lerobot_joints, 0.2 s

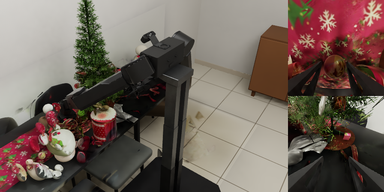R joints -16 35 46 -70 -25 27 -9, 524 -144 836, 54 75 -39, 82 -58 0, 67. L joints 52 -27 -83 39 77 9 -50, 647 322 799, 13 7 -99, -10 -99 -8, 65. Torso joints 0. Base. Camera -712 1195 2069, 51 -65 -56, -78 -62 0
{"right_j1.pos": -15.9, "right_j2.pos": 34.5, "right_j3.pos": 45.9, "right_j4.pos": -69.8, "right_j5.pos": -25.0, "right_j6.pos": 26.7, "right_j7.pos": -8.5, "right_grip.pos": 67, "left_j1.pos": 51.9, "left_j2.pos": -27.2, "left_j3.pos": -83.4, "left_j4.pos": 39.0, "left_j5.pos": 76.9, "left_j6.pos": 9.3, "left_j7.pos": -50.1, "left_grip.pos": 65, "t1.pos": 0.0, "forward.pos": 0.0, "left.pos": 0.0, "turn_left.pos": 0.0}

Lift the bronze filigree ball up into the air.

{"right_j1.pos": -14.2, "right_j2.pos": 35.0, "right_j3.pos": 43.8, "right_j4.pos": -71.9, "right_j5.pos": -24.9, "right_j6.pos": 27.6, "right_j7.pos": -8.0, "right_grip.pos": 68, "left_j1.pos": 51.8, "left_j2.pos": -27.2, "left_j3.pos": -83.5, "left_j4.pos": 38.9, "left_j5.pos": 76.9, "left_j6.pos": 9.2, "left_j7.pos": -50.3, "left_grip.pos": 64, "t1.pos": 0.0, "forward.pos": 0.0, "left.pos": 0.0, "turn_left.pos": 0.0}
